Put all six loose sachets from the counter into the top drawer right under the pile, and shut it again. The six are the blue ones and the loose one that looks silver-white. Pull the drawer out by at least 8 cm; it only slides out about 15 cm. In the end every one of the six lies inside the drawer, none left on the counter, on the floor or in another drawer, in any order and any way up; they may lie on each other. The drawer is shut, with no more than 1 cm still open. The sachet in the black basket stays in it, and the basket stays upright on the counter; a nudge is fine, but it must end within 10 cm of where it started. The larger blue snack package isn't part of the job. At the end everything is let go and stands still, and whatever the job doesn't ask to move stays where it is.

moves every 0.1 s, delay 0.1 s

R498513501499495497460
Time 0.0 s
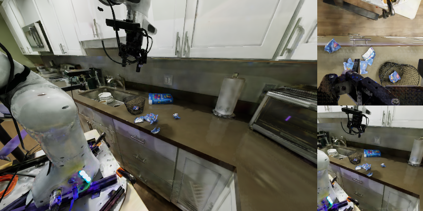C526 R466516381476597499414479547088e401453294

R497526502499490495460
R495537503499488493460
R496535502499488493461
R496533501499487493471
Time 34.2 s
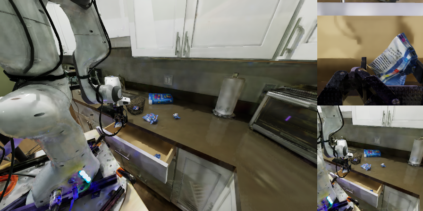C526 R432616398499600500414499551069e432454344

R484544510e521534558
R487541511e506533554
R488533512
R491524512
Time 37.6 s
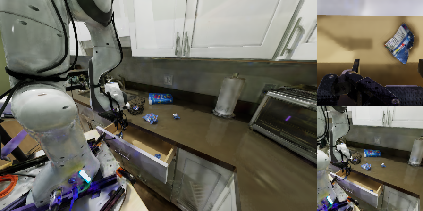C526 R432622399500600501414499550088e437458351

R522451484e407475443
R529447482498498500500e399483440
R537447480499496500500e407488442
R538448483500495502500e422493447
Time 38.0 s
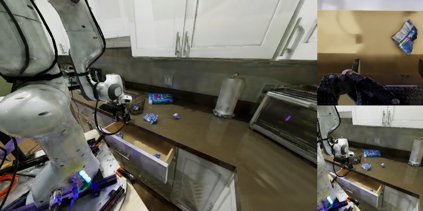C526 R439610397502600499413502550088e422451336

R536457493502493503500e450498464
R535468503502492503500e479500483
R535486508500492502500
R534498510499492501500
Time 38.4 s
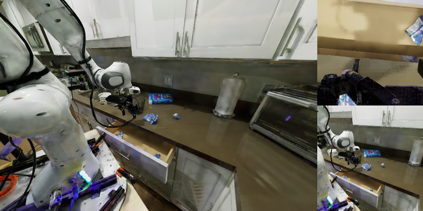C526 R454595395501600500409500541088e406449325

R535498511500493501500
R535496511500493500500
R533496510500493500500
R534496511500492500500
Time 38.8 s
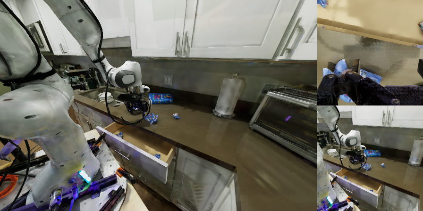C526 R468594399500600500405500531088e416449330

R534496510499492500500
R532497510499493500500
R521498506499496500500
R517498505500497500500
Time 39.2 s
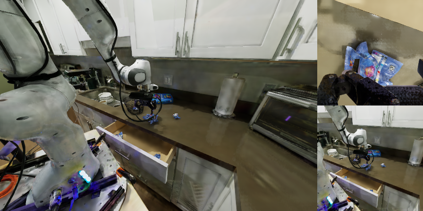C526 R481592403500600500402500521088e426450333

R516498505500496500500
R519498506500496500500
R516500504499497501500
R511499504499498500500
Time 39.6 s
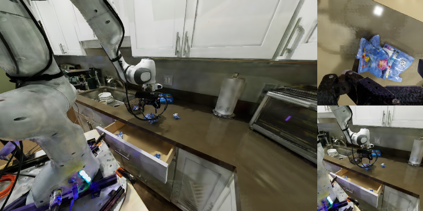C526 R487592405500600500401500516088e431451334

R509498503500498500500
R509499502
R509500502500498500500
R508500503
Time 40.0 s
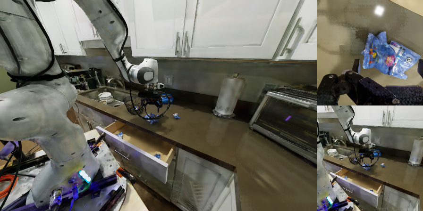C526 R491591406500600500401500513088e433451334

R506500501
R505500500
R505500501500499500500
R504500501
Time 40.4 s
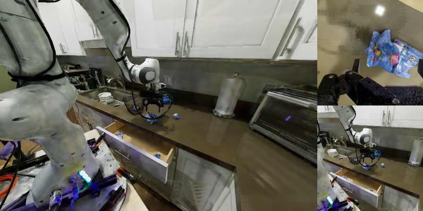C526 R493591406500600500401500512088e435451334

R503500500
R501500500
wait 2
R501511501
R501520501
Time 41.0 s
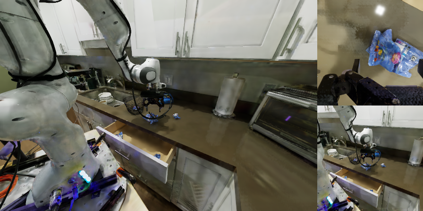C526 R493591406499600500401499511088e436452335

R502520502
R503515501
R501510502
R500512502
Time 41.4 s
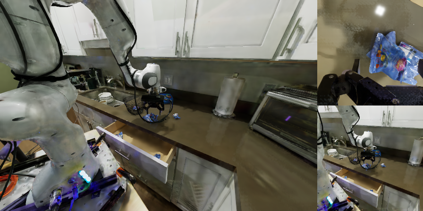C526 R494598407499600500401499511088e442454336

R501511501
R502505500
R501504502
R501506502
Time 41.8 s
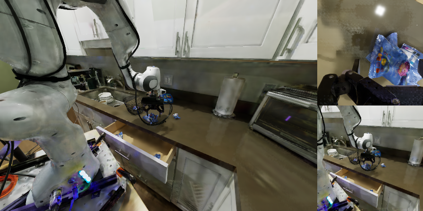C526 R494602407499600500401499511088e445455338

R501509501
R501507501
R501504501
R501503501
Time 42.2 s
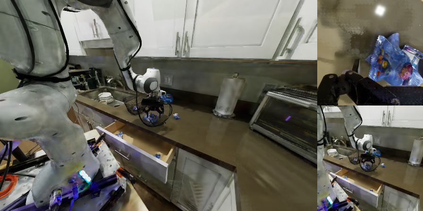C526 R494604407499600500401499511088e447456339

R501503501
hold
hold
hold
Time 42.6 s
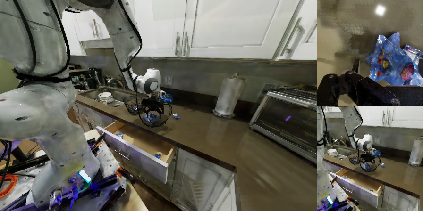C526 R494605407499600500401499511088e448457339

hold
hold
R500500500500499500460
R500500500500499500460
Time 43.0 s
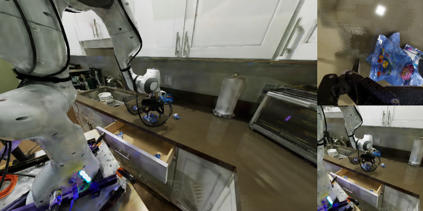C526 R494605407500600500401499511087e448457339

R500500500500500500460
R500500500500500500460
R500500500500500500460
R500500500500500500460
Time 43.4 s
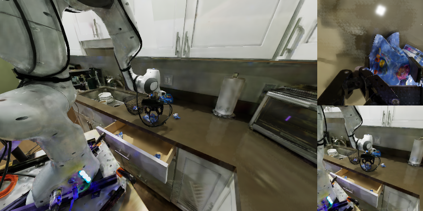C526 R494605407500600500401500511061e448457339

R500500500500500500460
R500500500500500500460
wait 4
R496487497
R492474495500501500490
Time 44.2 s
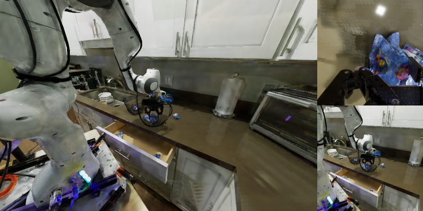C526 R494604407500600500401500511061e446456338

R481472488499504500490
R472481483499506500490
R468494481500508500490
R469496481501509500490
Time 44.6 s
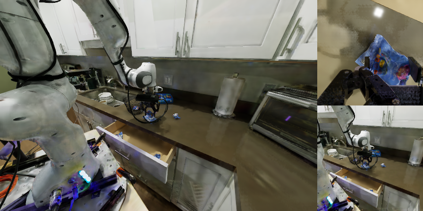C526 R486596402500600499402500518061e433451334

R468500482500509500490
R469502482500510500490
R470505482500510499490
R470505481501510499490
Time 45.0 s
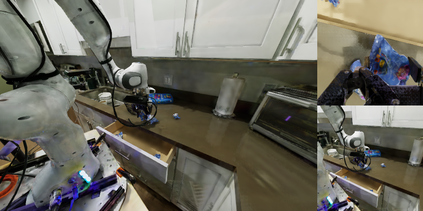C526 R473596395499600499405499531061e420449331

R469507482501510500490
R469508484500509500490
R470513488500508500490
R472518491500507499490
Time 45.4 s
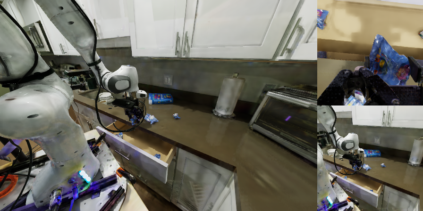C526 R461600388499600500410499544061e412449328

R475524496501505499490
R478528502500504500490
R483531506
R488531508
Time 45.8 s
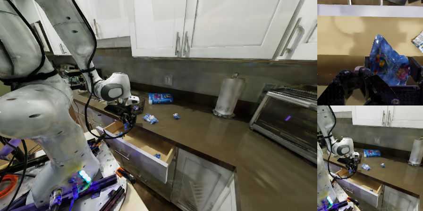C526 R450610387500600500413500550061e418450333

R488533510e572519527
R483538511e563526539
R479545511e553533554
R479552508e540540566
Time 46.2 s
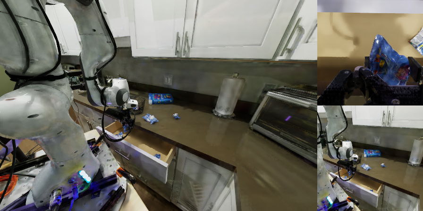C526 R446617391499600500413499550061e435454341

R482555505e523544574
R484553505e504545575
R491537503e495533553
R496526504e488526540
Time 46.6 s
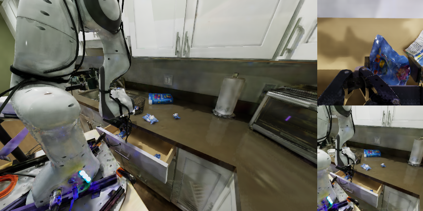C526 R439634394499600499413499550061e444466361

R499517504
R498517503
R497514504
R500510503e517510503
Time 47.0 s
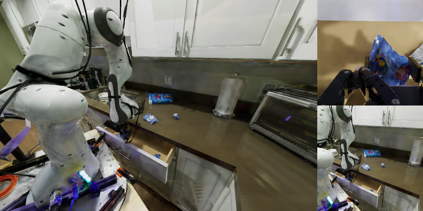C526 R438642395499600499413500550061e441475373

R501508501e521507498
R501509501
R499508502
R498507503
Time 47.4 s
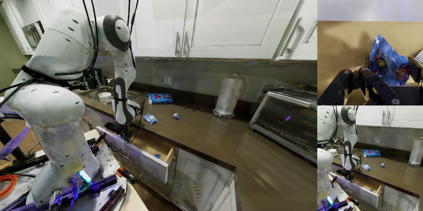C526 R438646395499600499413500550061e446479374

R500504502
R501505501
R501505501
R500504502
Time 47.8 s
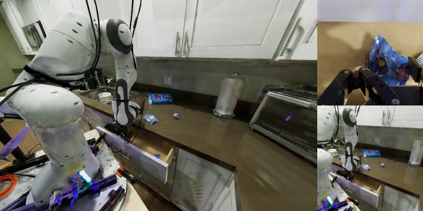C526 R438648395499600499413500550061e448481375

R500501502
hold
hold
hold
R501488500501500500528
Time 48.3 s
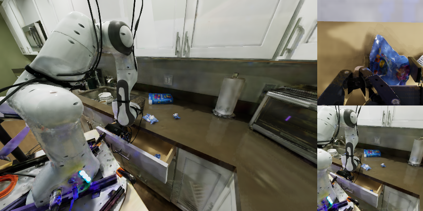C526 R438649395499600499413500550061e448481375

R503478499501500500528
R507465494500500499528
R506472494499500499520
R508464491499500500512e501461453
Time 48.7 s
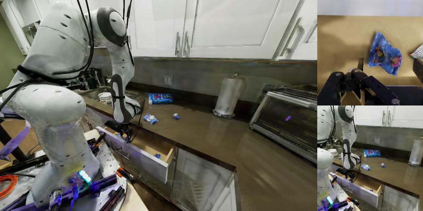C526 R440640395500600500413500550081e444473369

R514454488e514455427
R523438483e498446407
R522432479e451445408
R519432478e394456425
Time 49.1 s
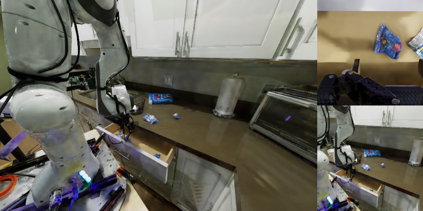C526 R444624393500600502414499551088e442459350

R526435480498495500500e385469436
R535430476498491500500e383476433
R528441473499492501500e397483443
R526449481500485503500e419490456
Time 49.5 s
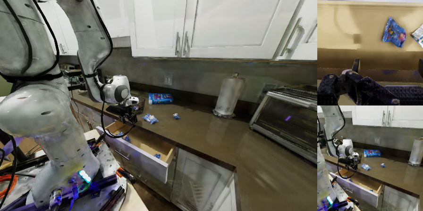C526 R451611393503600499413503548088e427451337

R526458492501480504500e446496470
R532470504502476504500e479499488
R534483512501476503500e508500502
R530497514500480502500
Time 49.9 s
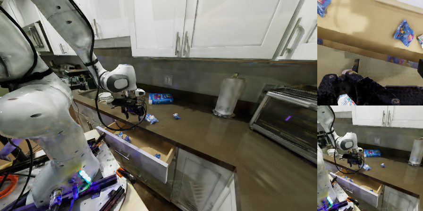C526 R462597392501600500403501524088e412449328

R526503514499481501500
R527501515500481500500
R528500514500482500500
R527501513500482501500
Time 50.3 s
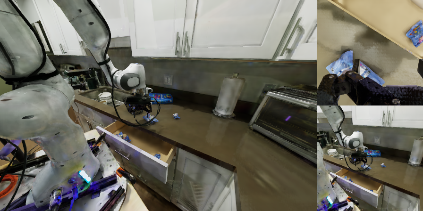C526 R474597398500600500400500495088e423449332

R527501514500481501500
R526500514500482500500
R522500511500485500500
R515500507500490500500
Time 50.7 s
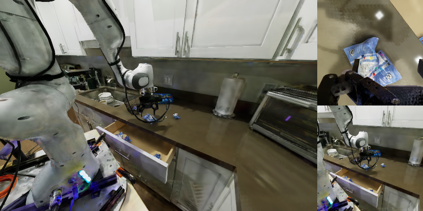C526 R484597403500600500405500468088e433451335

R512500506499492500500
R511501505499492500500
R510501505500493501500
R508501503500495501500
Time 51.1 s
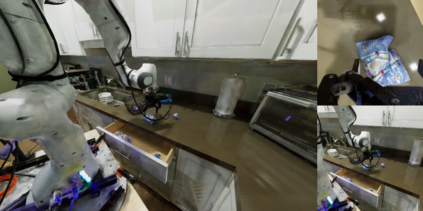C526 R489597405500600500410500457088e437452336

R506500503500496500500
R506500504500495500500
R507500504500495500500
R506501502
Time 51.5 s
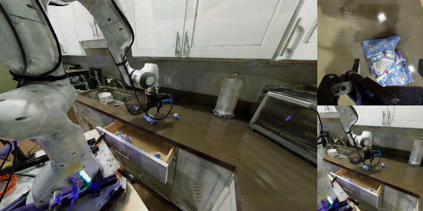C526 R492597407500600500413500450088e440453336

R504500501500498500500
R503500501
R502500501
hold
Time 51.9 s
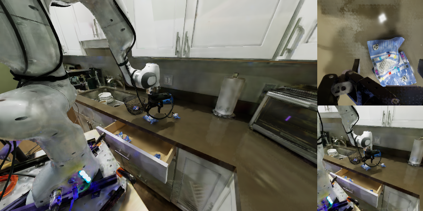C526 R493597407500600500414500448088e441454337

hold
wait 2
R500511500500499500495
R500520500500499500495
R501519501
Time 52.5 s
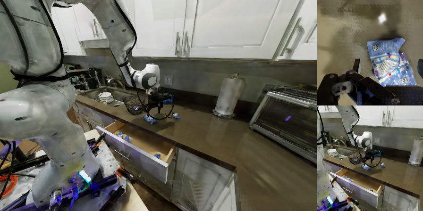C526 R493600407500600500415500447085e442454337

R501514502
R500509502
R498512502
R501510501
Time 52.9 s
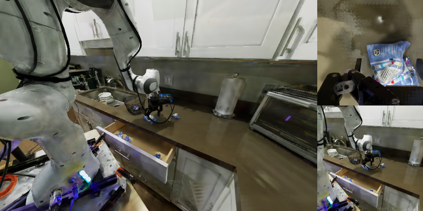C526 R493606407500600500415500447083e448457339

R502504500
R500503501
R499506501
R499508501
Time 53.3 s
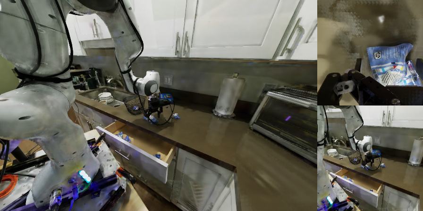C526 R493608407500600500415500447083e450458340

R500506501
R501503501
R500503501
R500503501
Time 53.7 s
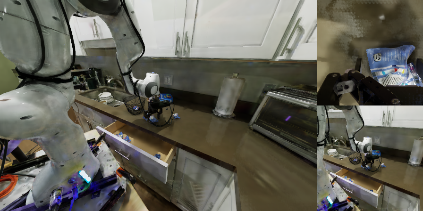C526 R493610407500600500415500447083e451459341

hold
hold
hold
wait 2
R500499500500499500460
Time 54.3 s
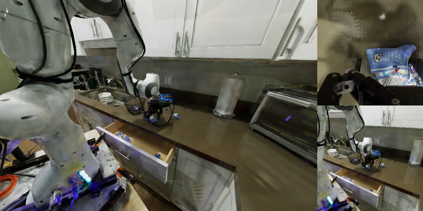C526 R493611408500600500415500447083e452459342

R500499500500499500460
R500499500500500500460
R500500500500500500460
R499500499500500501460
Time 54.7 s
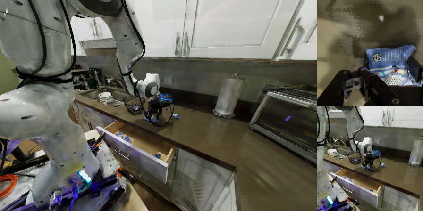C526 R493611408500600500415500447063e452459342

R499500499500500501460
R499500499500500500460
hold
hold
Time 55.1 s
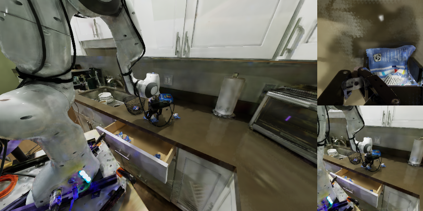C526 R493611408500600500415500447063e452459341

hold
hold
R498487497500502500490
R495473495500504500490
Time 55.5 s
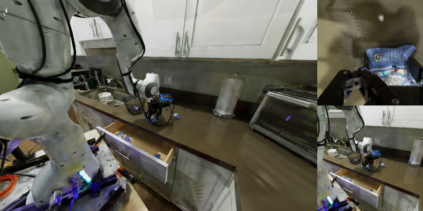C526 R493610407500600500415500448063e450459341

R486469487499509500490
R478476482499513501490
R475487479500516501490
R478488480501518500490
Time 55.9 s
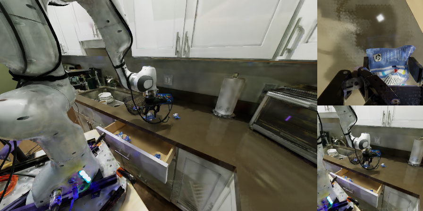C526 R487600402499600499408499462063e438453336

R480493482501519499490
R480497484500519499490
R482501486500519500490
R483500486500518500490
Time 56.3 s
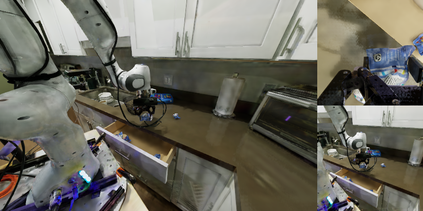C526 R479598394500600499401500490063e425450332

R483500485501518500490
R482501485500519500490
R482502486500519500490
R482503487500518499490
